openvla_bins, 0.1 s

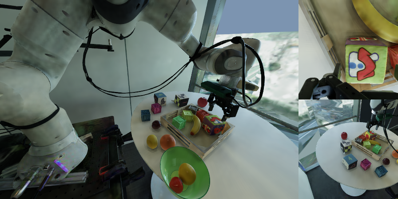R 355 87 521, -5 89 46, -17 -46 87, 88. Camera 427, 2 -88 -48

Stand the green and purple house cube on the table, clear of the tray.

128 131 130 128 128 127 255
